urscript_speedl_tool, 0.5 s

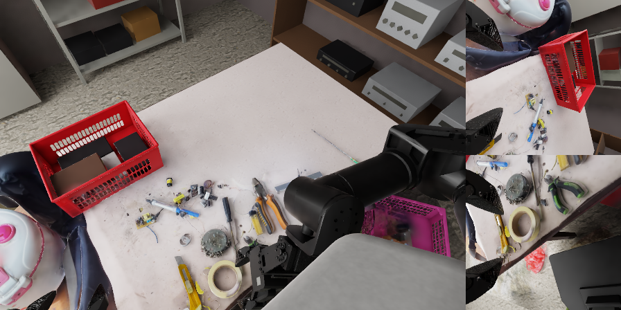R 13 716 115, -42 91 -5, 7 -2 -100, 73. L -335 660 101, -10 59 80, 99 -2 14, 92. Camera 823, 0 83 56, 100 0 0

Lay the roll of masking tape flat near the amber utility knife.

speedl(in_tool([0.006, -0.018, -0.068, 0.02, 0.00, 0.00]), a=5) # right
rq_move(35) # right
speedl(in_tool([0.000, 0.000, 0.000, 0.00, 0.00, 0.00]), a=5) # left
rq_move(0) # left
